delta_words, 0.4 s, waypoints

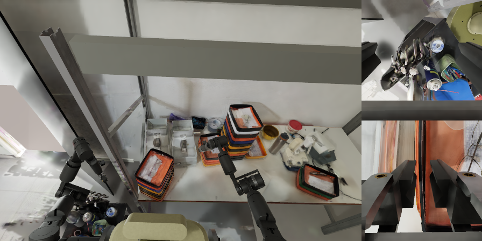R 217 1190 745, 2 90 44, 98 -11 18, 15. L -448 1067 466, 3 100 -6, 73 -6 -68, 78. Camera 1344, 2 75 66, 100 -3 0

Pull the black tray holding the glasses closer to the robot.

R left 2 up 1 tipaway 0 close 7 L right 3 down 1 tipaway 0
